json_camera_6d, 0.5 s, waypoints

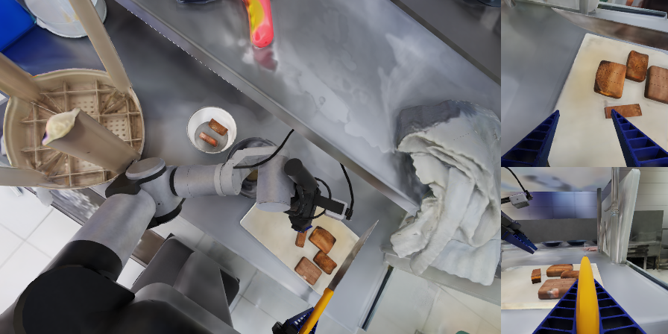R 175 401 668, 66 -75 4, 75 66 3, 19. L 184 134 700, 53 42 74, -37 90 -25, 70. Camera 760, 18 -17 -97
{"right": {"position": [0.175, 0.401, 0.668], "rotation": [0.050, -0.009, -0.999, 0.750, 0.661, 0.031], "gripper": 0.019}, "left": {"position": [0.184, 0.134, 0.700], "rotation": [0.768, 0.142, -0.625, -0.366, 0.898, -0.246], "gripper": 0.070}}

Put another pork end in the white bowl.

{"right": {"position": [0.175, 0.401, 0.668], "rotation": [0.050, -0.009, -0.999, 0.750, 0.661, 0.032], "gripper": 0.000}, "left": {"position": [0.211, 0.197, 0.716], "rotation": [0.665, 0.339, -0.666, -0.624, 0.741, -0.246], "gripper": 0.071}}
